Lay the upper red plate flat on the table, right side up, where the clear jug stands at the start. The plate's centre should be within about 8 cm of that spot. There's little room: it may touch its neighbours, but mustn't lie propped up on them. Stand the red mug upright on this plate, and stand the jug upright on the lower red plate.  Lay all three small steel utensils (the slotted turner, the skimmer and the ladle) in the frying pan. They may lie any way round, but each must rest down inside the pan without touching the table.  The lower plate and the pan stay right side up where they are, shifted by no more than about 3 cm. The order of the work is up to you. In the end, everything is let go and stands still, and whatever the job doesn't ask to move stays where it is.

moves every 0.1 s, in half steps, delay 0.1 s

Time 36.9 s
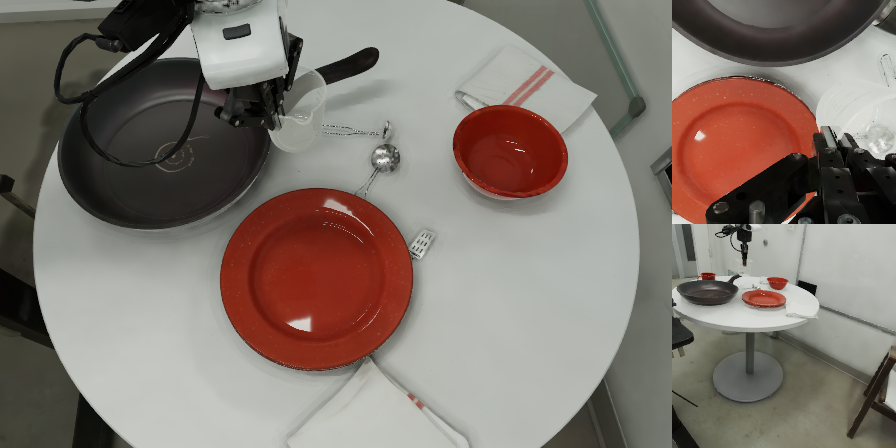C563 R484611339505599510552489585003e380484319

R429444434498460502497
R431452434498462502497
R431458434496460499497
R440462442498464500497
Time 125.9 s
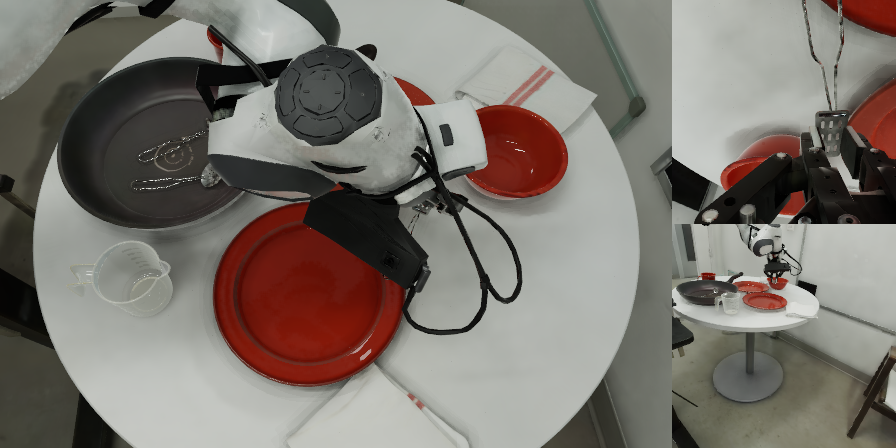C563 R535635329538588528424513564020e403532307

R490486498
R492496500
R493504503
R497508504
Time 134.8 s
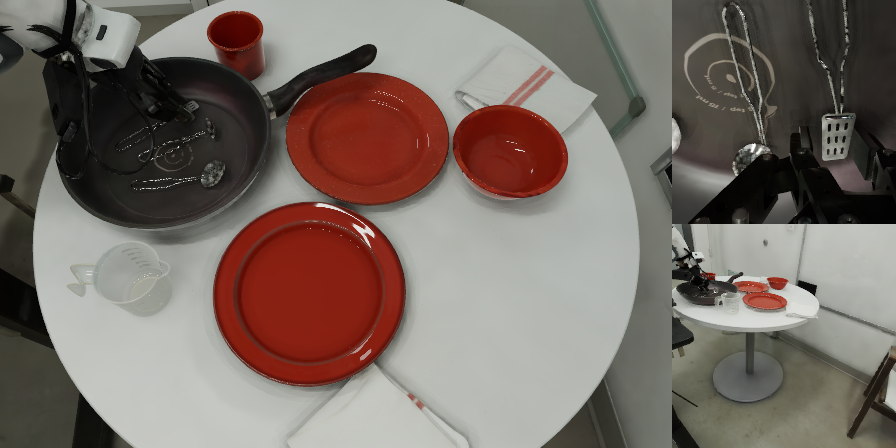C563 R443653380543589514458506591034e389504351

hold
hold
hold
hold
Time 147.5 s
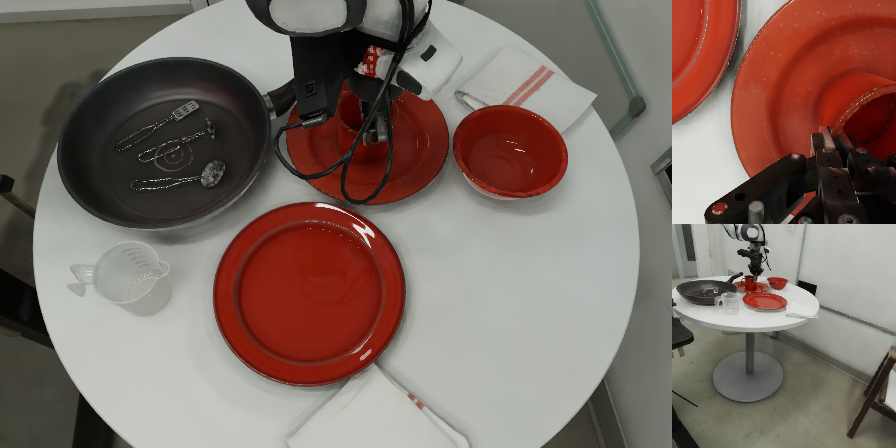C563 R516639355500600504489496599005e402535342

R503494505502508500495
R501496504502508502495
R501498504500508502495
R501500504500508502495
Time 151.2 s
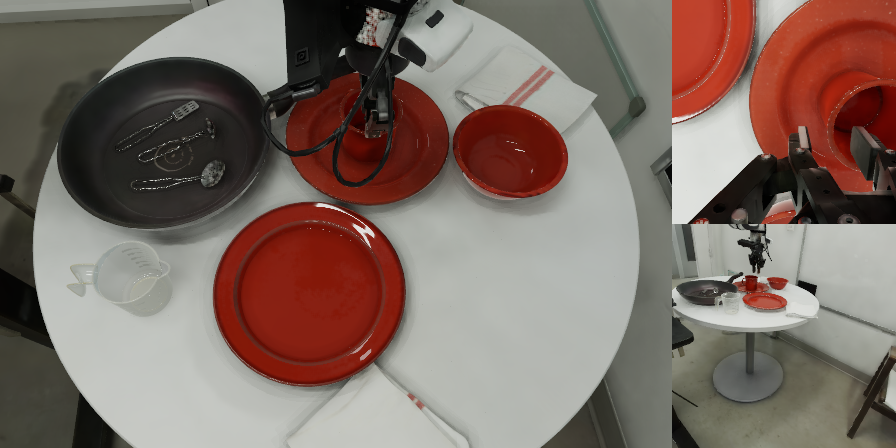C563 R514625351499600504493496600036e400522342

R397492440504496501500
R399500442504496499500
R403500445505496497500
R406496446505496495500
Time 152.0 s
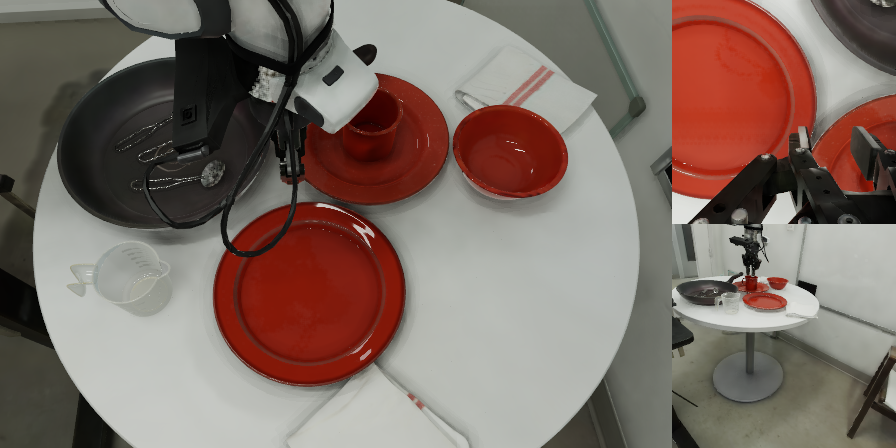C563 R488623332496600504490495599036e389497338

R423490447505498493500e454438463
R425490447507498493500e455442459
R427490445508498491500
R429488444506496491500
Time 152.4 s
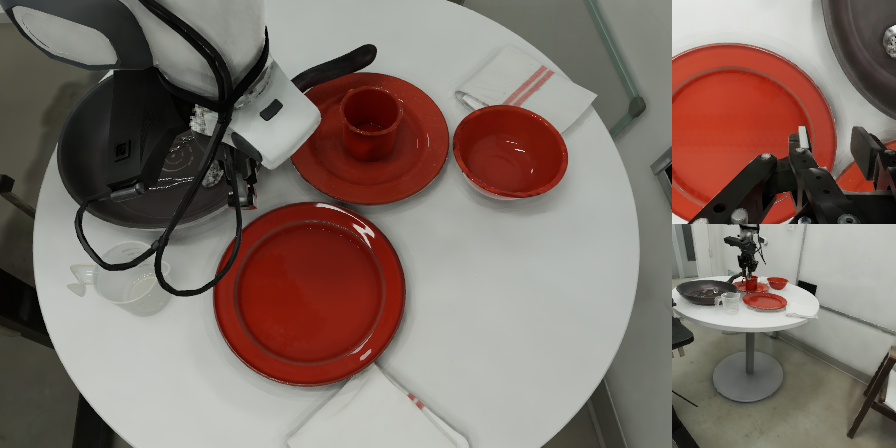C563 R475624323495600505489494599036e383489334

R431488446506496491500
R430488448506496491500
R433488447506496491500
R435486445506498491500
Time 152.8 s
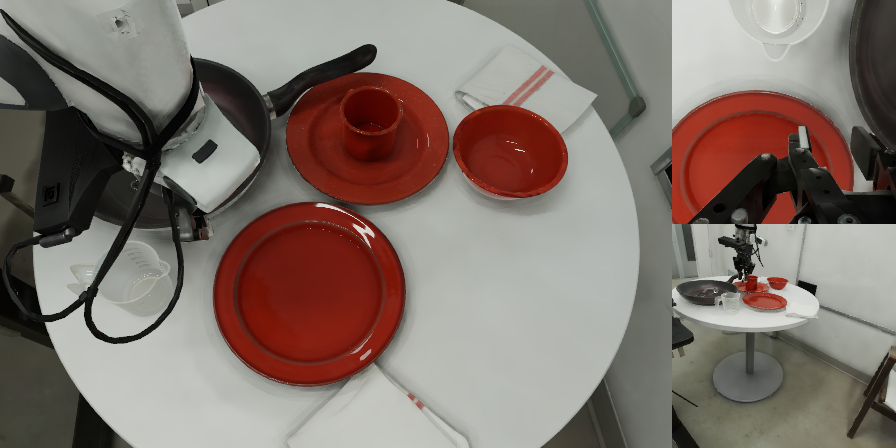C563 R463624314495600506487493599036e378483330

R435486443504498491500
R438486441504498491500
R442486442504498491500
R449486446504498491500
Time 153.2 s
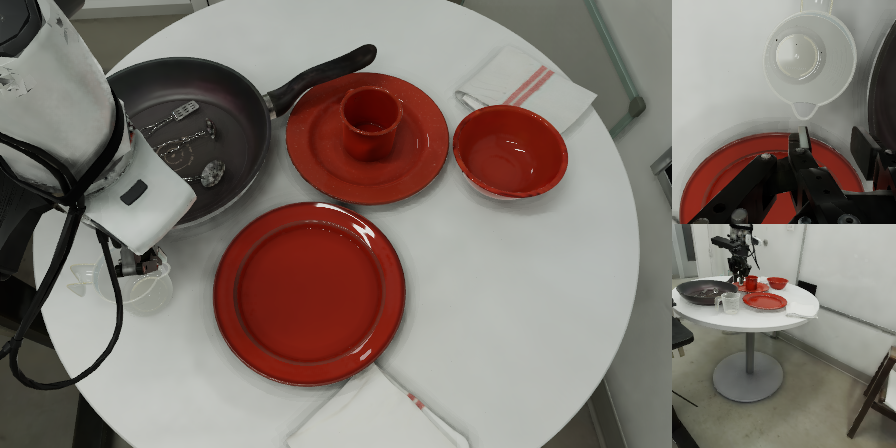C563 R451624305494600508486491599036e372478325

R460486452502500490500
R471486460502500490500
R484488466502500490500
R493488472500500490500
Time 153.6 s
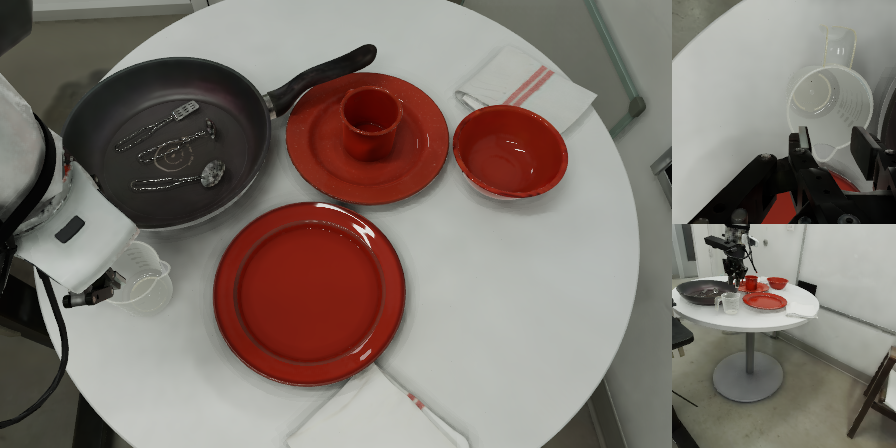C563 R441623299493599509485490598036e368475322

R499488473500500488500
R504490476500500490500
R504490476500500490500
R509490475500500490500
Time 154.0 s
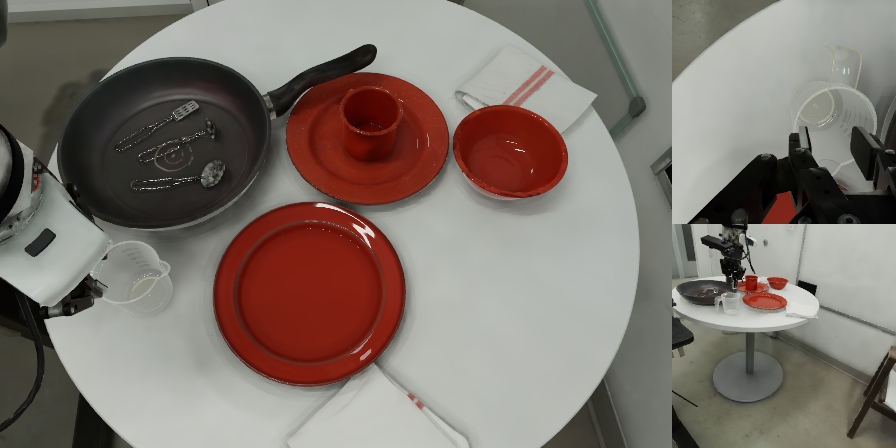C563 R437623297494599509484490598036e366474321

R509488475500500490500
R511488476500502490500
R514488478500502490500
R520490481500502490500
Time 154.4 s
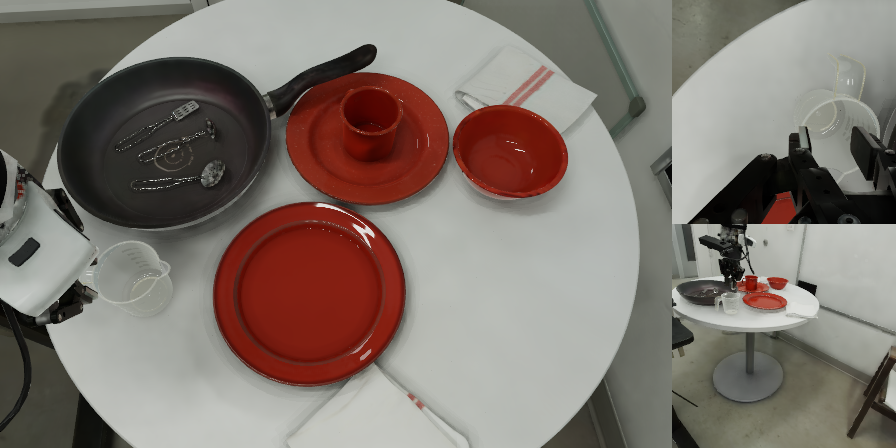C563 R435623295493599510484489598036e365473320

R523490484500502490500
R525490486498502489500
R525490486498502489500
R525490488498502489500
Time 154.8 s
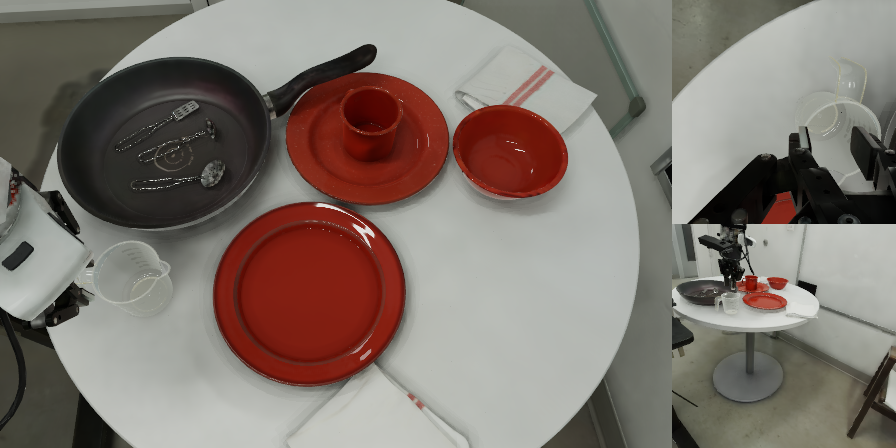C563 R435623295494599510484489598036e364473320

R520492490500500492500
R513494494
R507498497
R504500499
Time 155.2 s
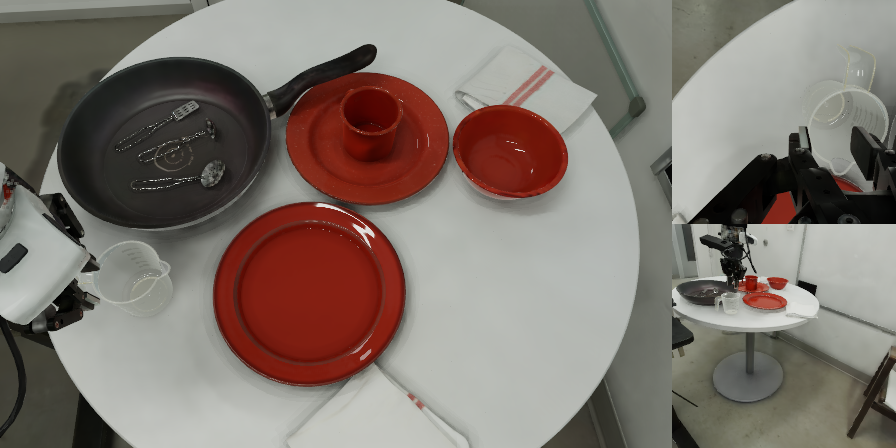C563 R437622293498600509484491598036e364473319

R504502503
R504502503
R502502502
hold
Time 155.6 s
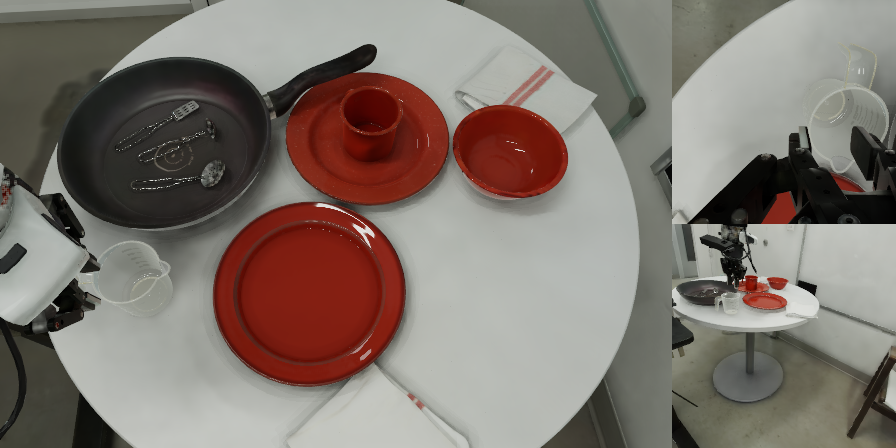C563 R437622293498600509484490598036e364473319

hold
hold
R513528496
R523552494
R526560491
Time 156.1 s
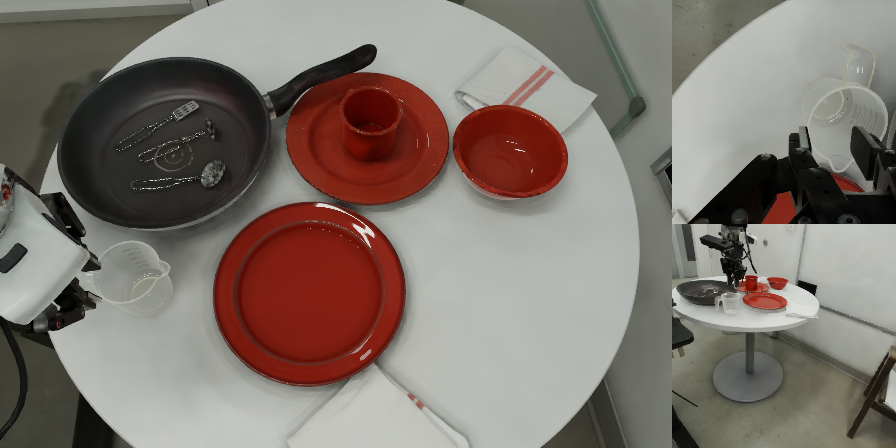C563 R438622294499599510484490598036e365473319

R522574490
R518574491
R515570495
R513558496
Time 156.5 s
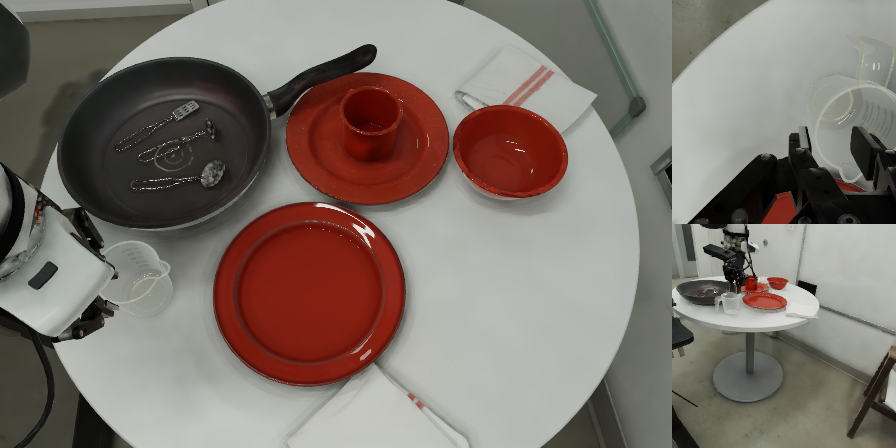C563 R439630293499599510484490598036e371477319

R513550496
R511540496
R511536496
R509532496
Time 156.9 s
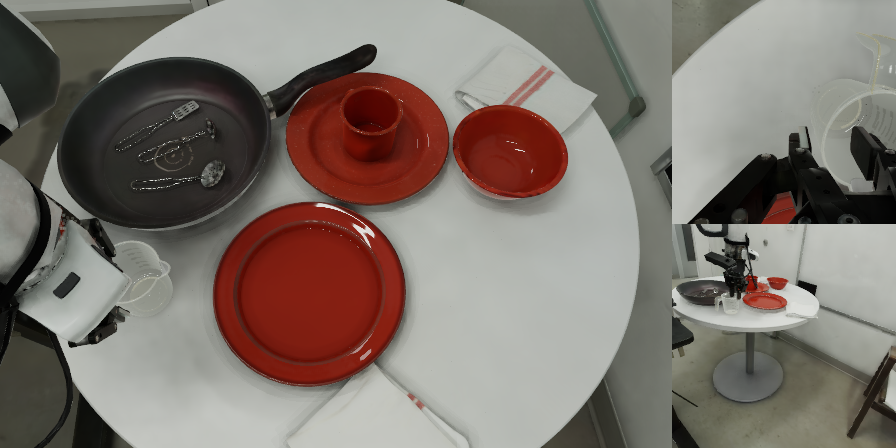C563 R440636294498599510484490598036e376481319

R509532496
R509532498
R507530497
R507524495
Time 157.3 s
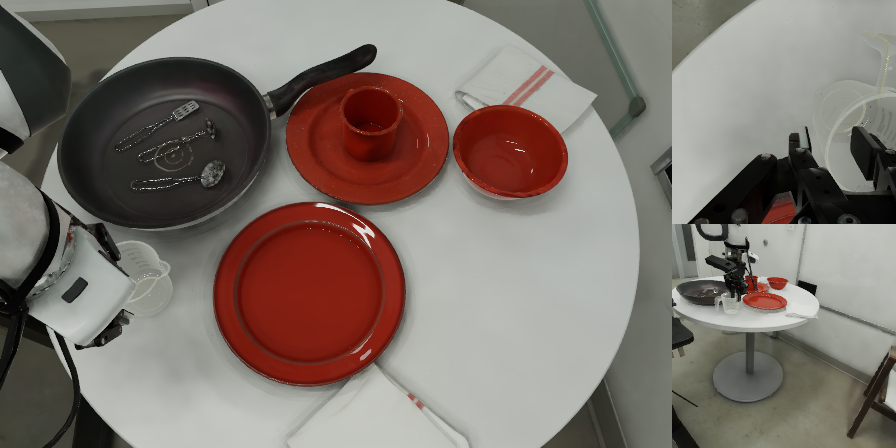C563 R440639294498599510484490598036e378483319

R507518495
R507514495500500500464
R509512496500500500464
R507512495500500500467
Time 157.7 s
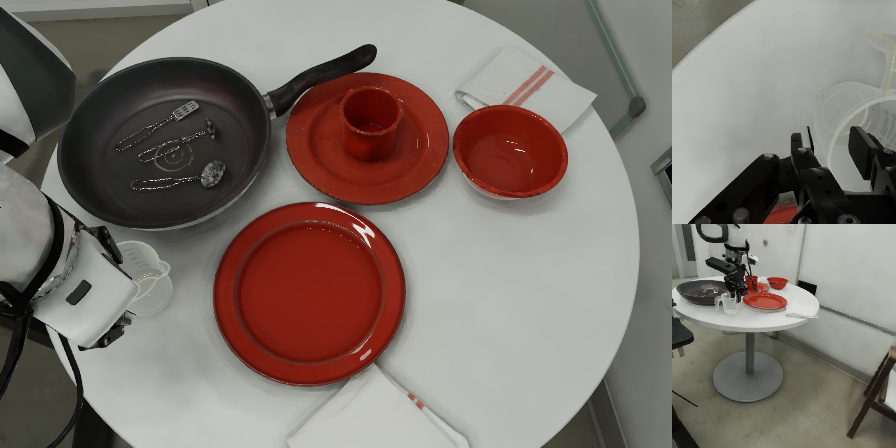C563 R440640294498599510484490598028e379484319

R507512497498500500477
R504510499498500502487
R502506500
R498506500
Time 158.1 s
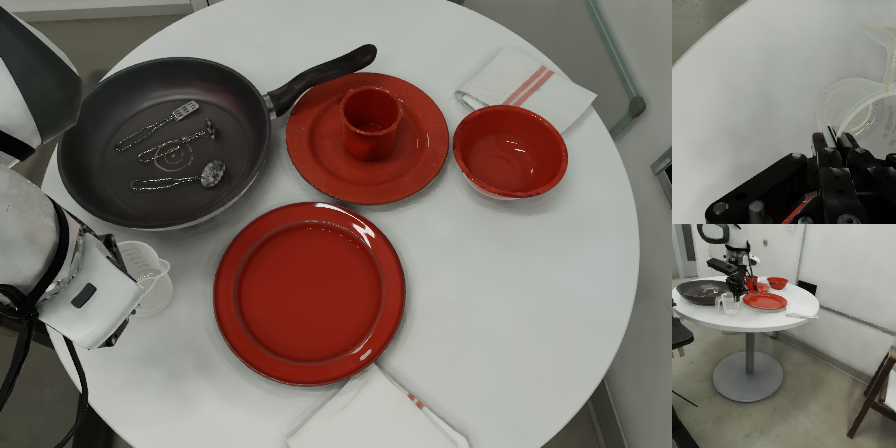C563 R441641293499599510484490598004e380484319

R498506500
R498506500
R498506500
R498506500
R498506500
R498506500
R498506500
R498506500
R498506500
R498506500
R498506500
R498506500
R498506500
R498506500
R498506500
R498506500
R498506500
R498506500
R502472498
R508438500
R536400501
R560368507
R577376513
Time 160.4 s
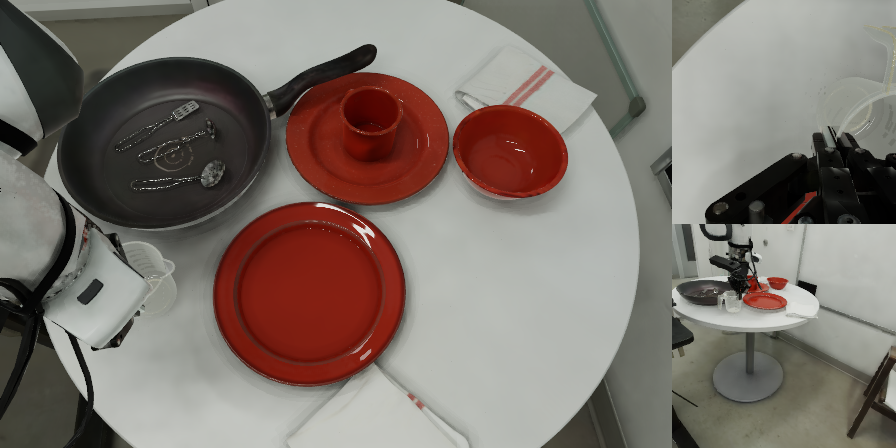C563 R445636292499600508483492598004e379483320

R581400513
R578430509
R553458502501504506496
R557478499499504506496
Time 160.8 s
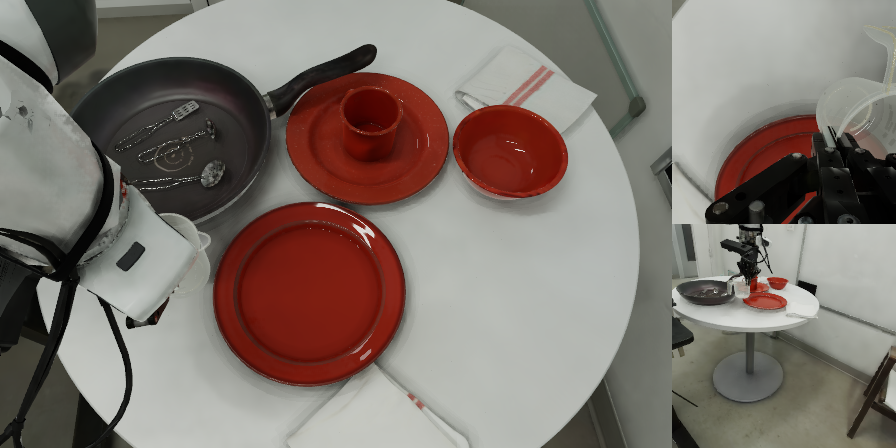C563 R459623294501599510482490598004e376481321

R566492496499504508496
R580498495499502508496
R568500497499502508496
R574502496499504506496
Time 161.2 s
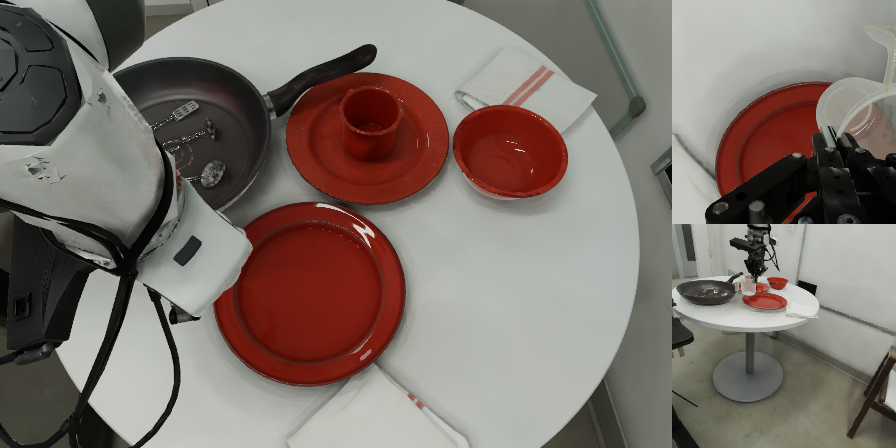C563 R469622295501599510482490598004e381485322

R578502496499504506496
R590502497499504506496
R574498496499504506496
R574512494499506506496
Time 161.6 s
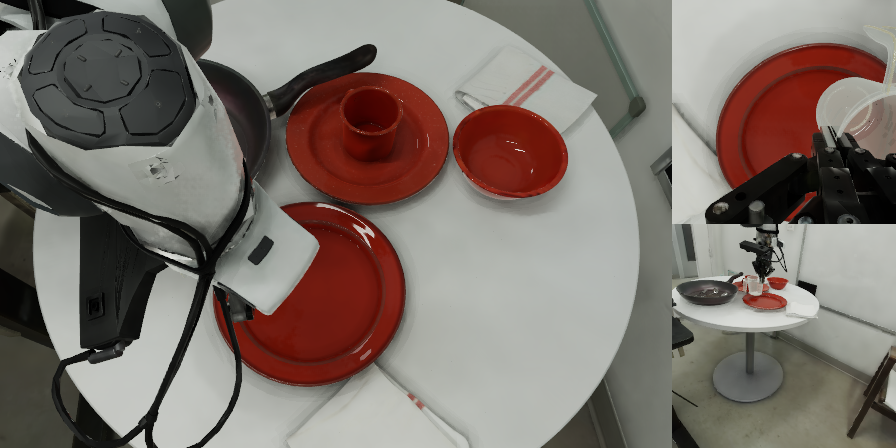C563 R481624295500600510482491598004e387493322

R571522493499506506496e543564478
R569528493499506506496e543568476
R561526491499504506496
R545526488499504506496
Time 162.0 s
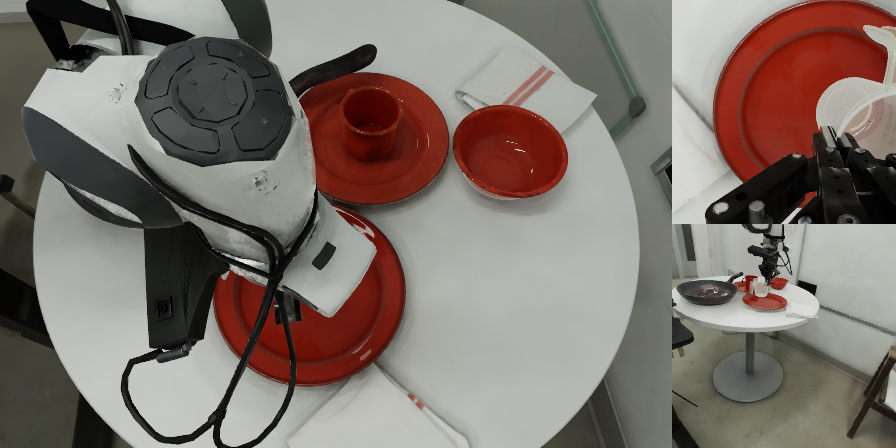C563 R491629296500599510482490598004e393501321

R531522488499504506496
R518518489499504506496
R512512492499504506496
R507504493499504504496
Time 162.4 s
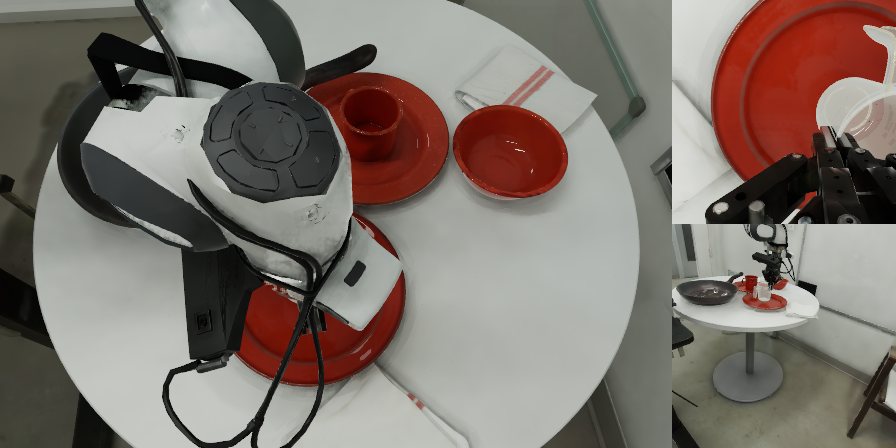C563 R495636296500599510482490598004e398509320

R505494493499504504496
R503492493499506504496
R501492492497506504496
R499490494497506504496
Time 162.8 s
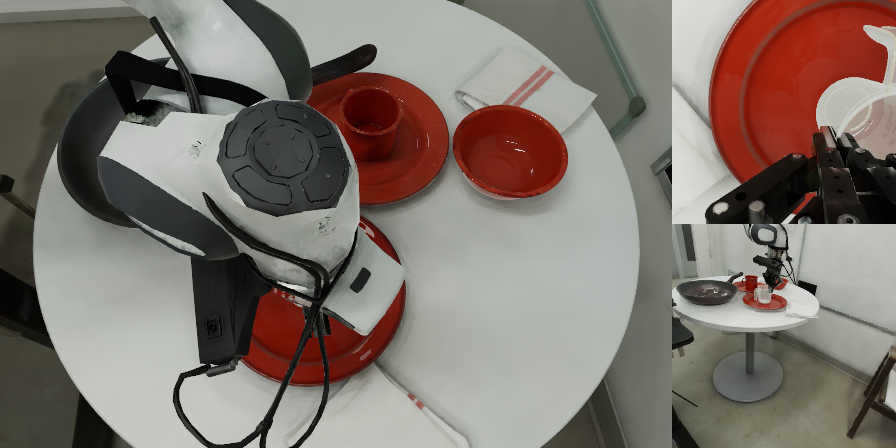C563 R496638296500599510482490598004e399512319

R499494494499504504496
R499496494499504504496
R499498494499504504496
R499500494497504504496
R497500493497504504496
R497500493497504504496
R497500493497504504496
R497500493497504504496
R497500493497504504496
R497500493
R497500493
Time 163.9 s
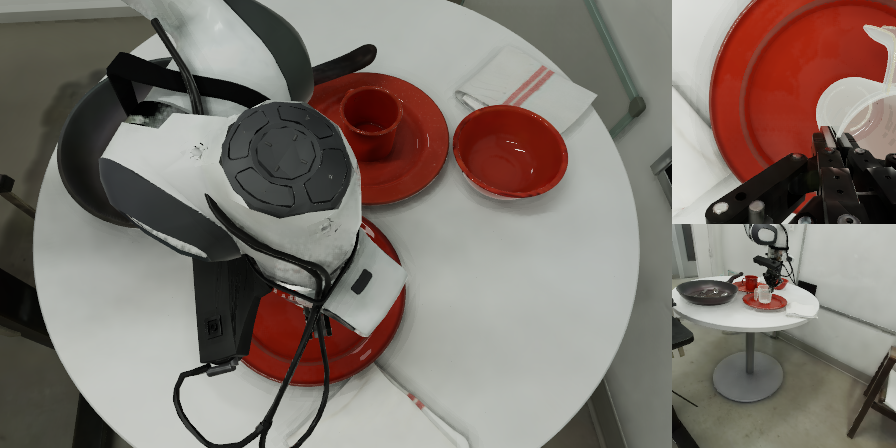C563 R497638296499599510483490598004e399512319

R497500493
R497500493
R497500493
R497500495
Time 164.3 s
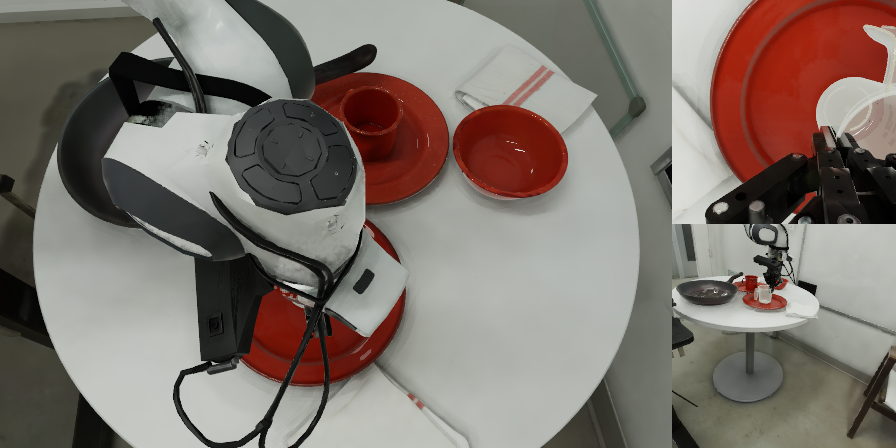C563 R497638295499600510484490598004e399512318

R496500497
R496500497
hold
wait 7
R498500502500500500532
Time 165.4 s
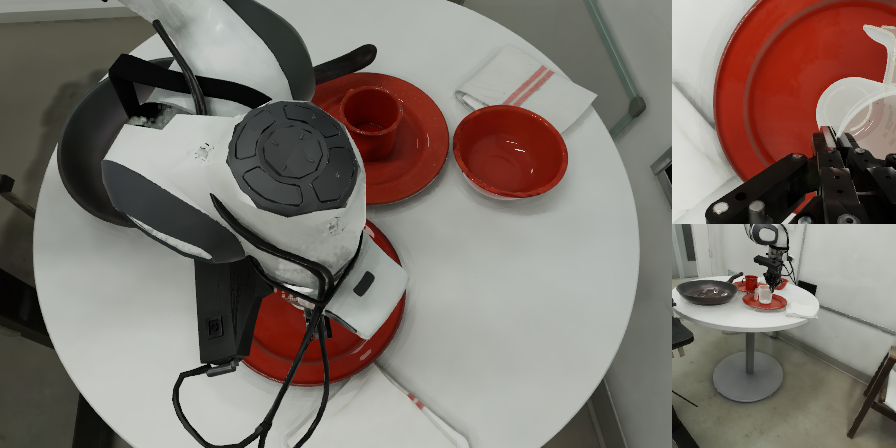C563 R497638295498600509484490598004e399512318

R498500502500500500532
R498500502500500500531
R503492505500500498521
R509484506501500496511
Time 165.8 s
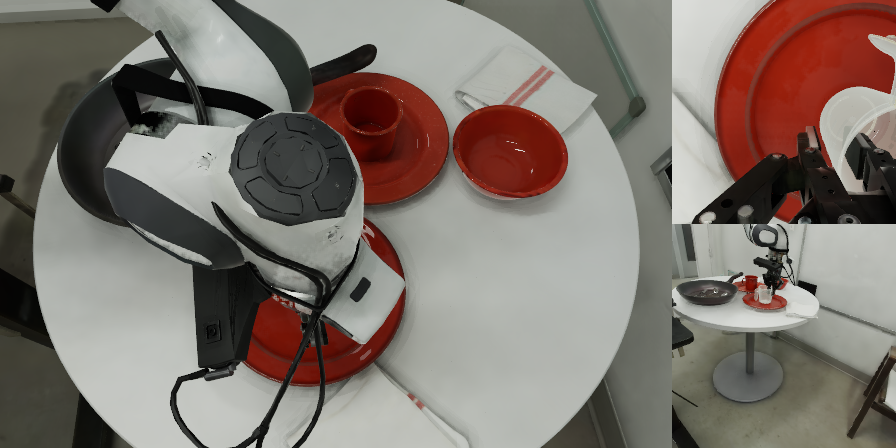C563 R495641294497600509484491598029e399513318

R511482506
R509482506
R507484505
R503490507
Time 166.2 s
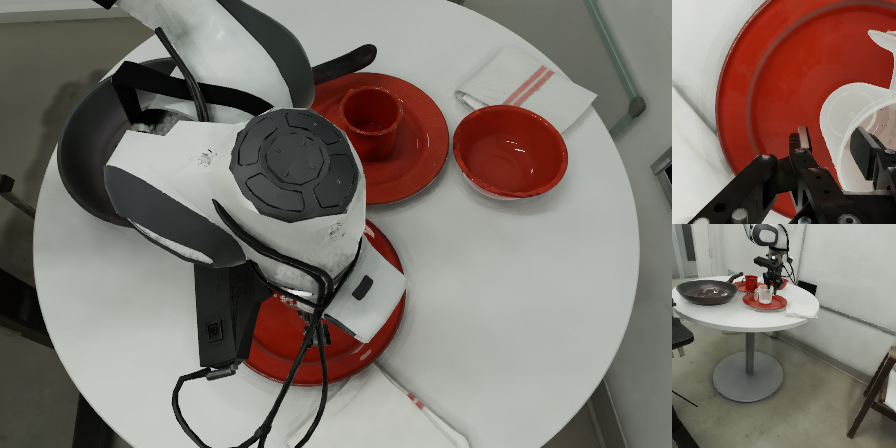C563 R496639294498600509484491598036e399513318

R499496506
R497502506
R495504503
R494504501
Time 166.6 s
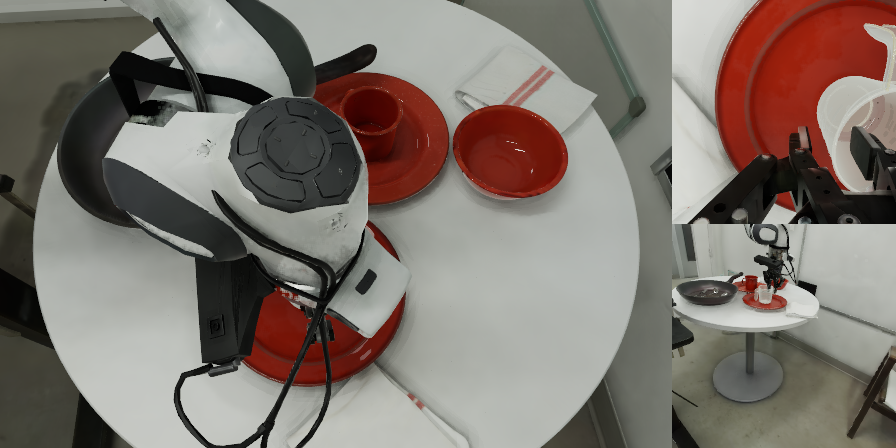C563 R497638295498600509483491598036e399512318

R496468501
R496432501
R483386503
R464354505
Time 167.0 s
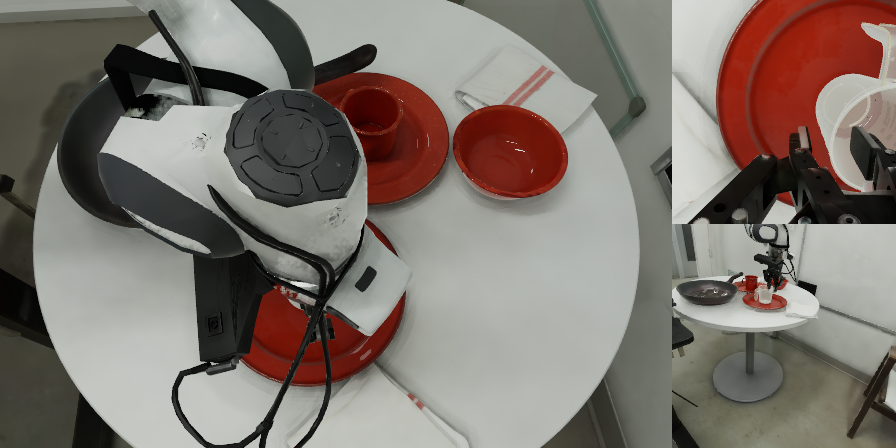C563 R497635295500600509484491598036e398509319

R424350512
R391358516501500506500
R379388518501500506500
R381414518500500508500
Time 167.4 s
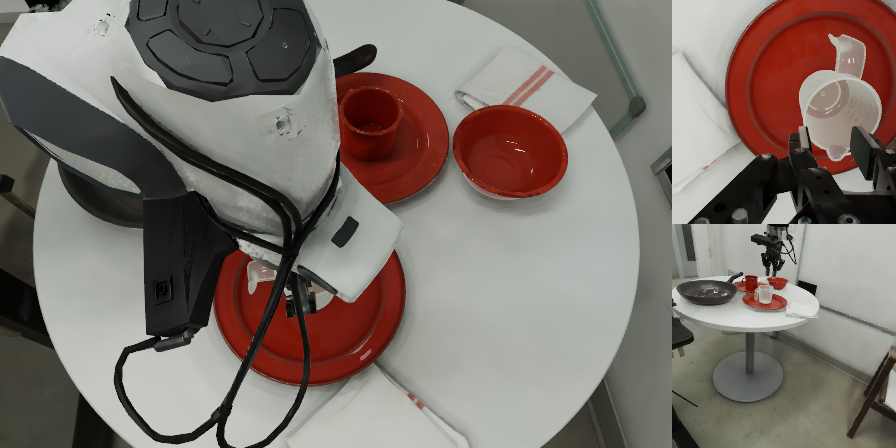C563 R492614296501600510484491598036e389495320

R410448512499500506500
R442472505
R467490500
R487498495
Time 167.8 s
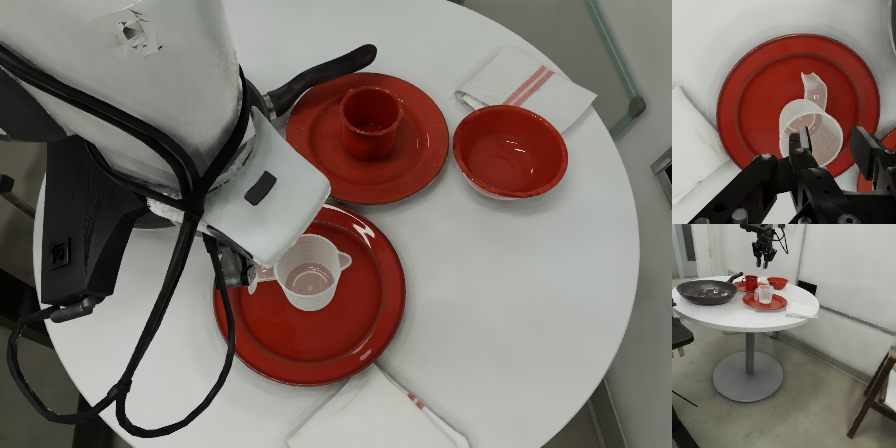C563 R480606298499599511484489598036e380484321

R495500493
R500498492
R501496492
R503496494
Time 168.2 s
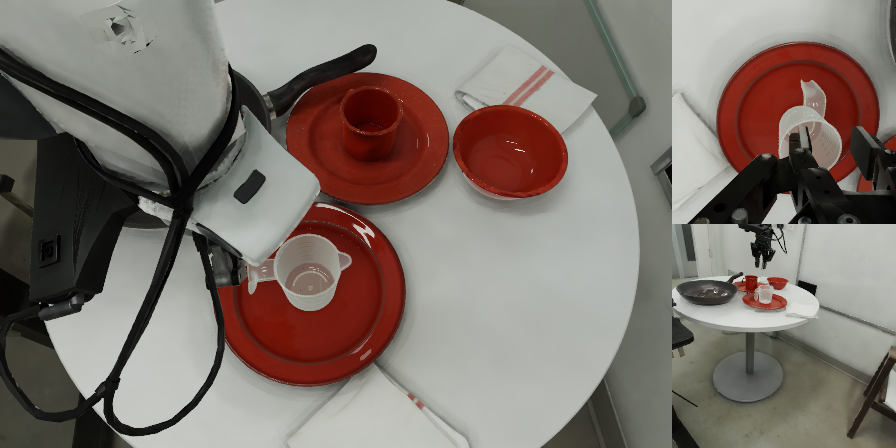C563 R479606298498599510484490598036e379484321

R503496496
hold
hold
hold
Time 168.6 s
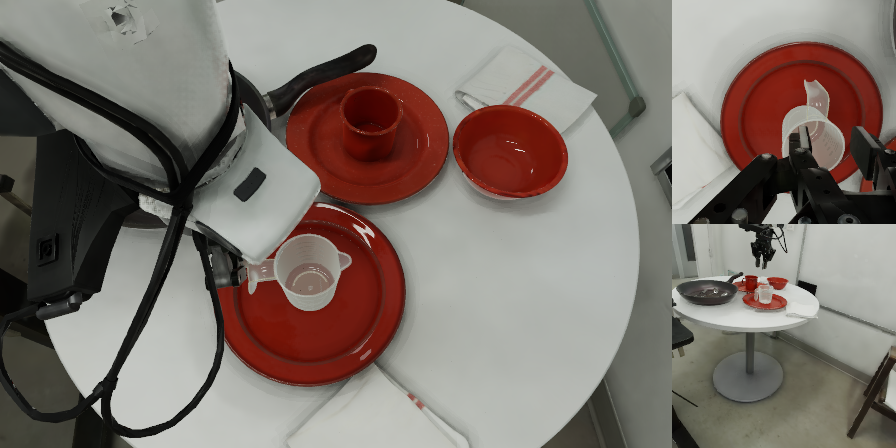C563 R479606298498600509484491598036e379483322

hold
hold
hold
hold
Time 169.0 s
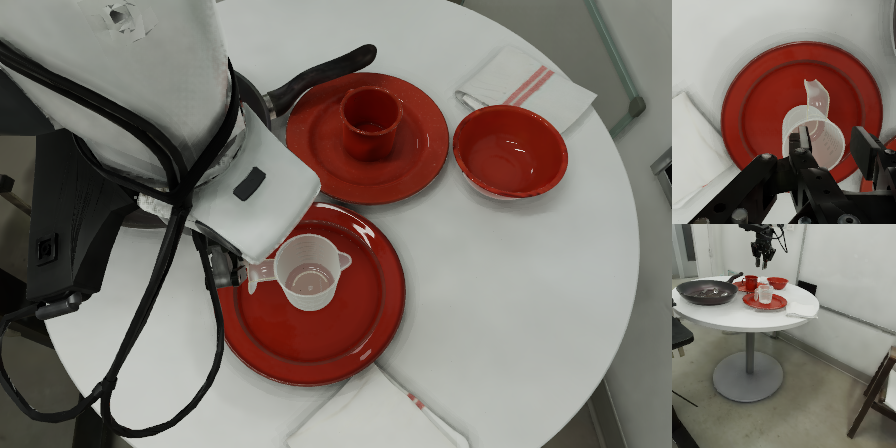C563 R479606297499600509484491598036e379483322

hold
hold
hold
hold
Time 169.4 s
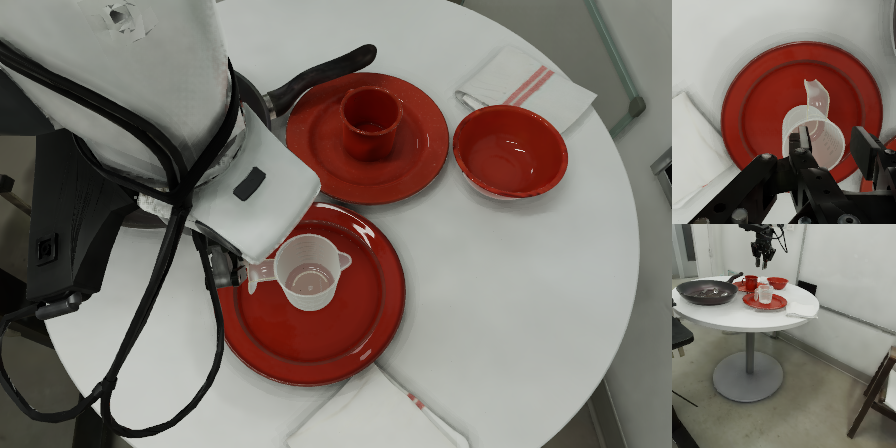C563 R479606297499600509484491598036e379483322

hold
hold
hold
hold
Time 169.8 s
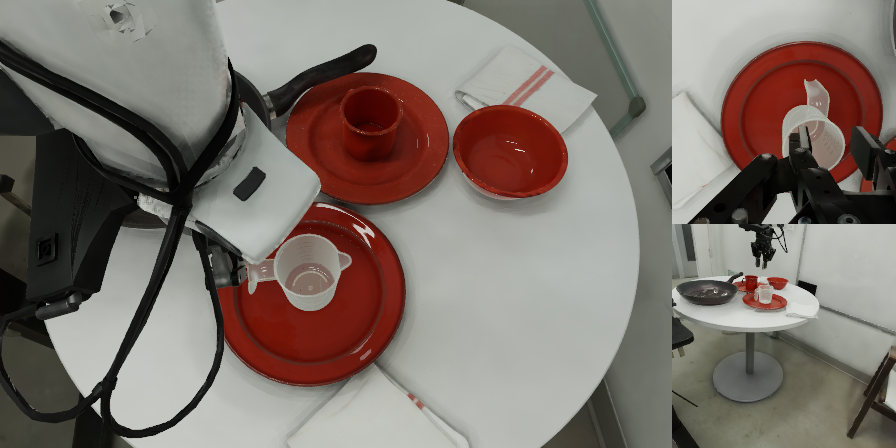C563 R479606297499600509484491598036e379483322

done
